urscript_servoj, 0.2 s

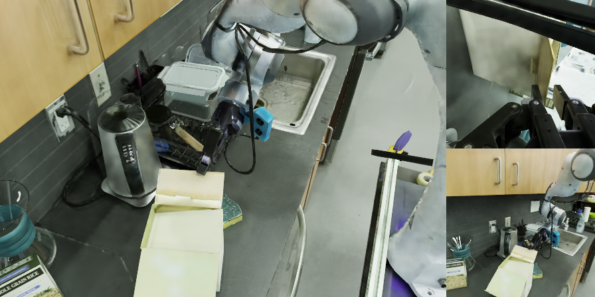R joints 20 36 -47 -125 78 86 -79, 486 15 189, 10 89 -44, -12 45 89, 21. Camera 241 528 801, 26 -67 -69, -93 -36 0
servoj([0.3532, 0.6348, -0.8243, -2.1779, 1.3588, 1.5088, -1.3751])
rq_move(194)

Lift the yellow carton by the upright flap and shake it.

servoj([0.3729, 0.6123, -0.8197, -2.2231, 1.3958, 1.5460, -1.3854])
